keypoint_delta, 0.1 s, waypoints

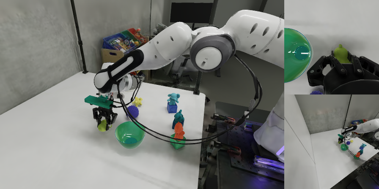R -209 589 603, -16 93 -34, -93 -2 37, 50. Camera 641, 0 53 85, 100 0 0

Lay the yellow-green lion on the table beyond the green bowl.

R491515501463500515538502487
